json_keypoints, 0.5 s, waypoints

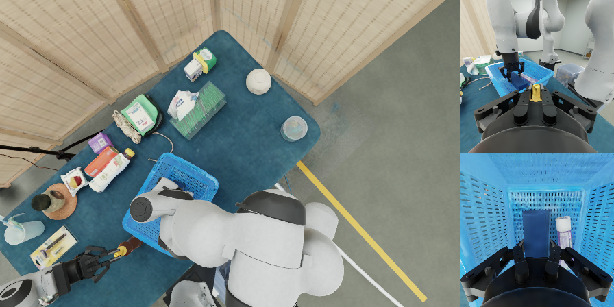R 372 53 46, 1 1 -100, -92 -38 -1, 51. L 324 301 165, -32 -89 -34, -94 34 0, 16. Camera 288 -201 1016, 8 -6 -99, -62 -79 0
{"right": {"points": [371.0, 51.9, 165.7, 404.7, 66.5, 46.0, 339.0, 39.1, 45.3]}, "left": {"points": [362.5, 407.1, 205.3, 307.3, 306.9, 165.1, 340.7, 294.9, 164.9]}}

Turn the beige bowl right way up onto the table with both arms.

{"right": {"points": [377.8, 57.3, 157.5, 417.2, 74.4, 37.5, 337.9, 41.4, 37.5]}, "left": {"points": [366.0, 409.7, 197.5, 294.6, 315.4, 157.0, 360.8, 291.6, 156.8]}}
